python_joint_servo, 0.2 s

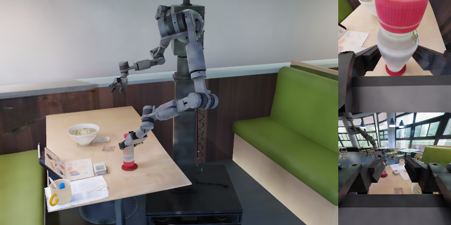R joints 106 -70 -96 -67 -64 -70 81, 491 -131 341, 9 99 -10, 100 -9 0, 44. L joints 103 73 -64 -86 -69 21 65, 388 281 133, 35 -68 -65, -89 -46 0, 62. Torso joints 171. Base. Camera 226 1920 934, -4 -94 -34, -100 4 0
right.servo_j([1.849, -1.230, -1.678, -1.173, -1.109, -1.215, 1.421])
right.gripper.move(0.044)
left.servo_j([1.798, 1.281, -1.112, -1.494, -1.206, 0.372, 1.138])
left.gripper.move(0.062)
torso.move(0.171)
base.move(0.000, 0.000, 0.000)

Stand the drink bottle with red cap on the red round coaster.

right.gripper.move(0.045)
left.servo_j([1.799, 1.286, -1.110, -1.492, -1.204, 0.368, 1.138])
left.gripper.move(0.056)
